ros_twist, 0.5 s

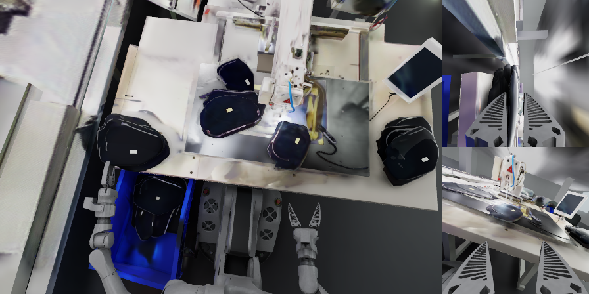R 373 -258 502, 94 1 -34, 13 -94 33, 119. L 421 676 531, 98 17 -7, 7 1 100, 40. Camera 289 110 1719, 24 5 -97, 15 -99 -1

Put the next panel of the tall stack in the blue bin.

right_twist: {linear: {x: 0.000, y: 0.000, z: 0.000}, angular: {x: 0.00, y: 0.00, z: 0.00}}
right_gripper: {position: 0.119}
left_twist: {linear: {x: 0.039, y: 0.007, z: 0.002}, angular: {x: 0.00, y: -0.01, z: 0.00}}
left_gripper: {position: 0.024}
